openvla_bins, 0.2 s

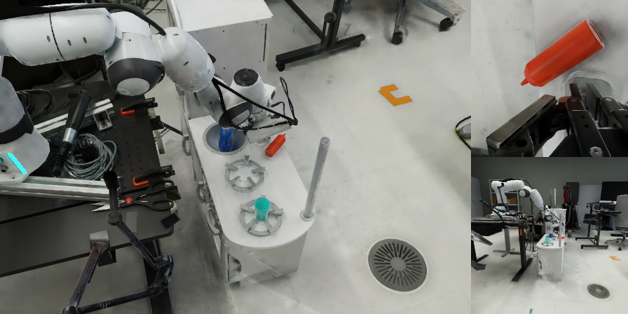R 104 -75 1553, 22 44 87, -93 37 4, 13. Camera 1202, 1 -63 -77

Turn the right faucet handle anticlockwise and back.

126 128 128 132 135 143 39
